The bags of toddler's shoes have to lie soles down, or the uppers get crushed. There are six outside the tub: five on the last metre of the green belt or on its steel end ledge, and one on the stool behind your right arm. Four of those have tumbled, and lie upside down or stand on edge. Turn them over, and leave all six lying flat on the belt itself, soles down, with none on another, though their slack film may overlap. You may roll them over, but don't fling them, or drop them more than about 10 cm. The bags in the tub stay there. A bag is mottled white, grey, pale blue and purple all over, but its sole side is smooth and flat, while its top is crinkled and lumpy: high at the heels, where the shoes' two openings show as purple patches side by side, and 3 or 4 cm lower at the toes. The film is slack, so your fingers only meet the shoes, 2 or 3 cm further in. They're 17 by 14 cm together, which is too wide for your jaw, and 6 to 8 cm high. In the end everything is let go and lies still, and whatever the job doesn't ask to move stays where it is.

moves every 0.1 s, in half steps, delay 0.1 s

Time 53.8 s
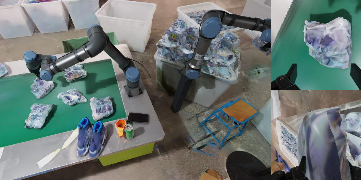C551 R760676522521567571442567454059 L292725482459587528572550451087

R451418584496480484490
R449420586497478481490
R447422583497476481490
R445424585498474477490
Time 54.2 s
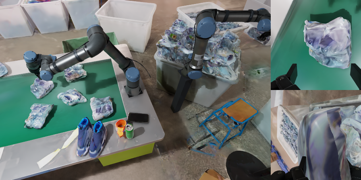C551 R752662537518566572456571446059 L292725482459587528572550451087

R443424584498474477490
R439426583499474473490
R439428583499474473490
R461452554499482481490
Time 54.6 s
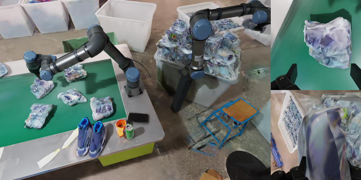C551 R741649552516565574476576439059 L292725482459587528572550451087

R483478525498492491490
hold
hold
hold
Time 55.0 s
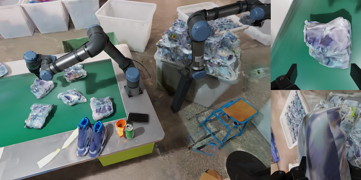C551 R738645557516565575484576437059 L292725482459587528572550451087

hold
R501500504501498498490
R504500516500492494490
R509500535497482487490
R514502557493472478490
R518502581491462471490
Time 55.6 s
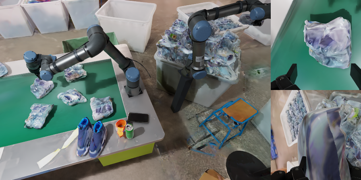C551 R739645561514564575493576436059 L292725482459587528572550451087

R517502602491452463490
R516502622492444459490
R509502641494436451490
R501502662495432447490
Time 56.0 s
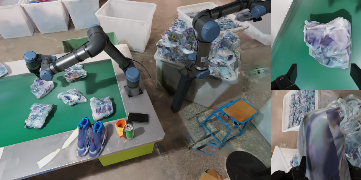C551 R742645579507566575530570436059 L292725482459587528572550451087

R486500680497426441490
R470500697500422438490
R450498708504416435490
R429498717509414434490
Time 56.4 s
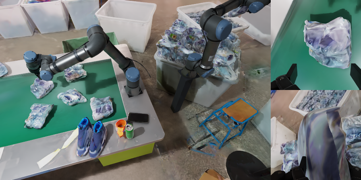C551 R739645612496566575578549461059 L292725482459587528572550451087

R405496723513414433490
R377498726516414432490
R351496722522412431490
R327496713526412432490
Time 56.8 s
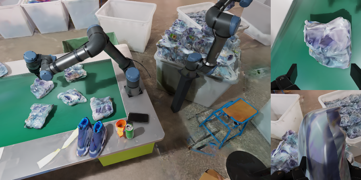C551 R721645652483565574599511513059 L292725482459587528572550451087

R306494698529414435490
R287494682532418440490
R274492662535422443490
R263492641536426447490
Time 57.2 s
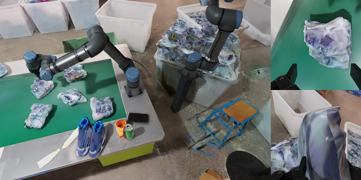C551 R685643687468561573574468559059 L292725482459587528572550451087

R259492615537430452490
R263492591538436456490
R271494571539440463490
R286494552536448466490
